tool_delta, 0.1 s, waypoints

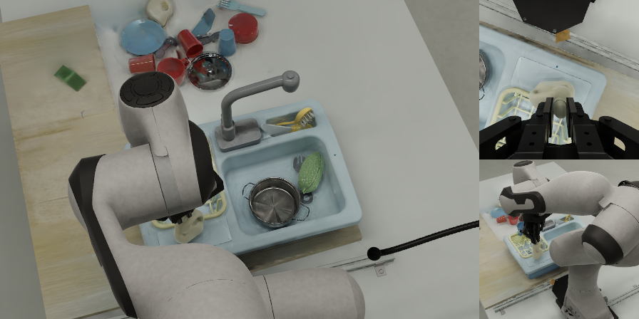R -96 1071 472, 6 100 -7, -81 1 -59, 13. Camera 1294, 0 88 47, 100 0 0

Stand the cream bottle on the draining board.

R503501516500500501488
